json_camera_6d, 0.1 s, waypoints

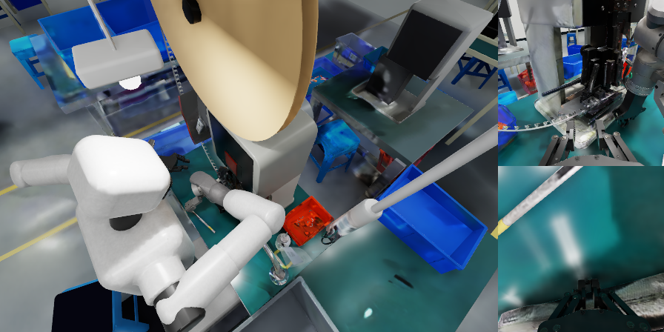R -111 194 1108, 23 47 85, -28 -81 52, 8. L -274 -8 1038, 99 12 1, -10 83 -54, 26. Camera 1049, 0 -54 -84
{"right": {"position": [-0.111, 0.194, 1.108], "rotation": [-0.933, 0.355, 0.054, -0.278, -0.809, 0.518], "gripper": 0.008}, "left": {"position": [-0.274, -0.008, 1.038], "rotation": [0.076, -0.538, -0.839, -0.099, 0.834, -0.543], "gripper": 0.026}}

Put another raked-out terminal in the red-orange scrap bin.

{"right": {"position": [-0.122, 0.197, 1.094], "rotation": [-0.933, 0.355, 0.054, -0.277, -0.807, 0.521], "gripper": 0.000}, "left": {"position": [-0.275, -0.008, 1.037], "rotation": [0.073, -0.537, -0.841, -0.096, 0.835, -0.542], "gripper": 0.026}}
